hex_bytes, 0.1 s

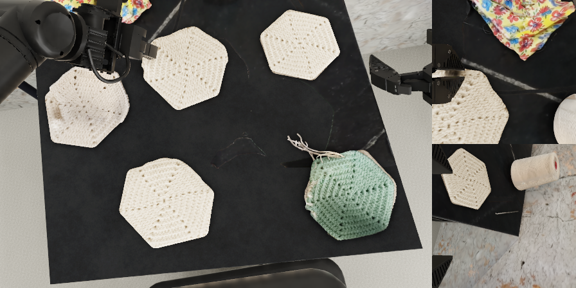R 271 717 390, -34 58 74, 91 1 41, 108. L -203 815 446, 8 94 34, 97 0 -23, 9. Camera 853, -6 96 28, 100 6 0

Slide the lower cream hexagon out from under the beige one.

8008008008008008000008168248068008017F9FFF
